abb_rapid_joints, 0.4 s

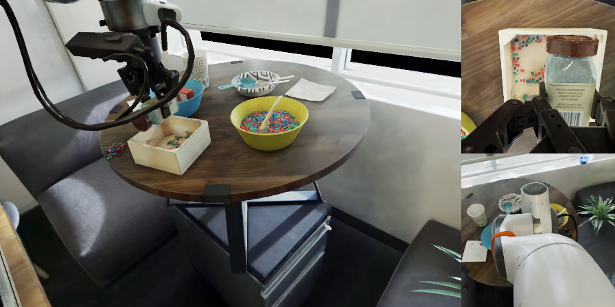R joints -4 -7 -5 -136 -1 129 -27, 473 -76 116, -1 1 -100, -32 95 1, 42. Camera 235 -583 379, 52 62 -60, 71 -70 -10
MoveAbsJ [-4.1,-7.3,-5.0,-136.5,-1.0,129.4,-27.2], vmax, fine, tool0;
g_MoveTo 42.2;

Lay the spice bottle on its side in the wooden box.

MoveAbsJ [-4.2,-5.0,-5.2,-135.3,-1.1,131.0,-28.5], vmax, fine, tool0;
g_MoveTo 2.0;
